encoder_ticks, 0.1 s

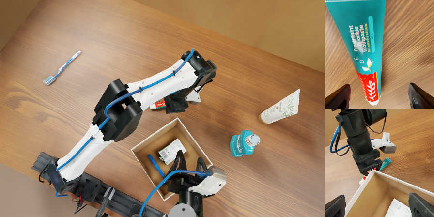R joints 63 41 21 -8 39 49, 211 -75 186, 88 31 -37, 11 -88 -47, 65. L joints -30 146 129 -91 -8 23, 372 67 34, -21 26 -94, -80 -60 1, 60. Camera 146 -21 778, 26 12 -96, 42 -91 0
2766,2513,2285,1958,2494,2607,65,1707,3713,3511,1017,1961,2315,60

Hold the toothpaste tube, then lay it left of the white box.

2765,2515,2282,1979,2492,2577,66,1708,3685,3503,1019,1947,2300,61
